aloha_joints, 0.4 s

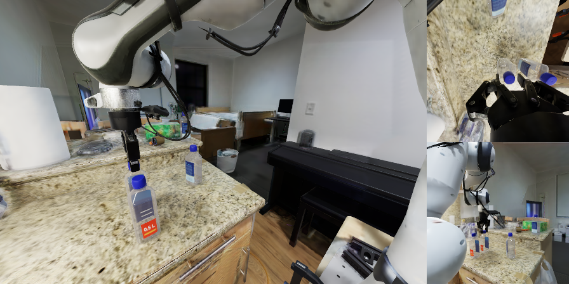R joints 5 22 30 -101 -12 120 -52, 548 339 170, 0 0 -100, -100 -3 0, 55. Camera 98 362 363, 77 -56 -29, -58 -81 2
[0.083, 0.382, 0.528, -1.763, -0.214, 2.098, -0.900, 0.62]

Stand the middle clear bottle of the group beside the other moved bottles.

[0.021, 0.278, 0.528, -1.731, -0.149, 1.971, -0.987, 0.68]
